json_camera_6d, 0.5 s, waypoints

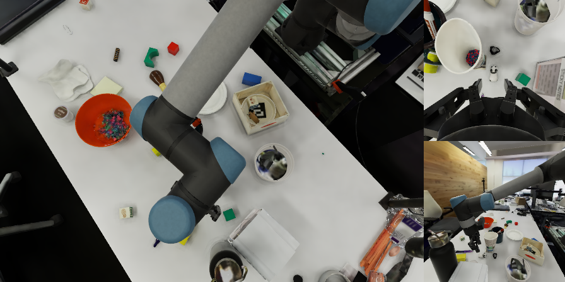R -28 151 707, 14 7 99, 82 55 -15, 50. Camera 806, 0 -28 -96
{"arm": {"position": [-0.028, 0.151, 0.707], "rotation": [0.556, -0.831, -0.014, 0.820, 0.551, -0.154], "gripper": 0.050}}

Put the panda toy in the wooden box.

{"arm": {"position": [-0.024, 0.162, 0.767], "rotation": [0.556, -0.831, -0.014, 0.820, 0.551, -0.154], "gripper": 0.050}}
